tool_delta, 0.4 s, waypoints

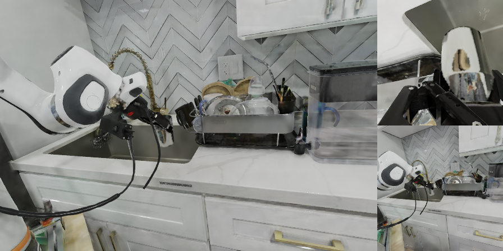R -113 212 613, 47 73 50, -71 -2 70, 68. Camera 323, -4 33 94, 99 12 0

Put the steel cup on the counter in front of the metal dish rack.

R483357517525501523460
